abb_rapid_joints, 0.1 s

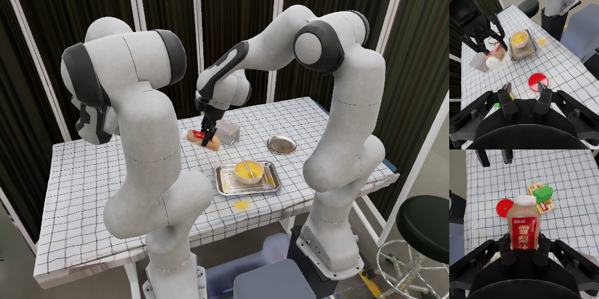R joints 14 6 13 -135 36 145 -130, 459 35 161, -1 39 -92, 99 -12 -6, 57. L joints 9 -7 4 -145 -42 120 114, 413 222 186, -2 -61 -79, -88 39 -27, 63. Camera -533 262 889, 75 -24 -61, -30 -95 0
T_ROB_R: MoveAbsJ [13.6,5.7,13.2,-135.2,35.9,145.5,-129.7], vmax, fine, tool0;
T_ROB_R: g_MoveTo 56.7;
T_ROB_L: MoveAbsJ [8.9,-6.6,3.9,-145.1,-42.1,119.5,114.3], vmax, fine, tool0;
T_ROB_L: g_MoveTo 62.9;

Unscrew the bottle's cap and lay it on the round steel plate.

T_ROB_R: MoveAbsJ [14.4,3.8,15.3,-137.3,43.3,148.3,-136.3], vmax, fine, tool0;
T_ROB_R: g_MoveTo 17.3;
T_ROB_L: MoveAbsJ [10.5,-2.4,7.4,-140.1,-50.4,107.5,122.2], vmax, fine, tool0;
T_ROB_L: g_MoveTo 63.2;
